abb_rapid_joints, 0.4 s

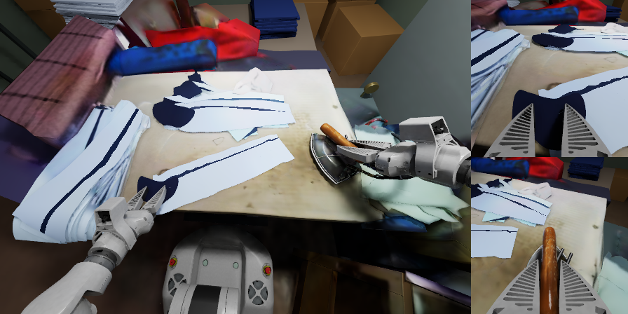R joints -55 -60 12 -94 29 -45 46, 570 -440 100, 61 34 -72, 48 -88 -1, 36. L joints 93 -5 9 -144 4 50 11, 414 201 18, 78 8 -63, 10 -100 0, 55. Camera 290 -116 561, 44 7 -90, 6 -100 -4
T_ROB_R: MoveAbsJ [-54.7,-60.3,12.3,-93.7,29.2,-44.7,46.5], vmax, fine, tool0;
T_ROB_R: g_MoveTo 35.9;
T_ROB_L: MoveAbsJ [92.9,-5.2,9.2,-143.8,3.5,49.9,10.6], vmax, fine, tool0;
T_ROB_L: g_MoveTo 54.9;

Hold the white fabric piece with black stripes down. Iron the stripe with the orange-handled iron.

T_ROB_R: MoveAbsJ [-44.3,-62.4,0.5,-91.1,27.4,-36.9,56.3], vmax, fine, tool0;
T_ROB_R: g_MoveTo 0.0;
T_ROB_L: MoveAbsJ [93.0,-5.2,9.2,-143.8,3.5,49.8,10.6], vmax, fine, tool0;
T_ROB_L: g_MoveTo 55.7;
